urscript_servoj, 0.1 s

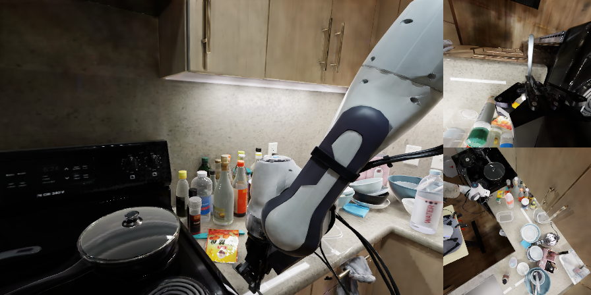R joints 11 34 7 -121 -9 161 14, 555 192 33, 8 4 -100, -21 98 2, 8. Camera 172 475 490, 89 -42 -20, -42 -91 2
servoj([0.1910, 0.5928, 0.1241, -2.1191, -0.1512, 2.8069, 0.2482])
rq_move(231)

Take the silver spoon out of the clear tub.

servoj([0.2212, 0.6230, 0.0934, -2.0988, -0.1737, 2.8198, 0.2714])
rq_move(255)
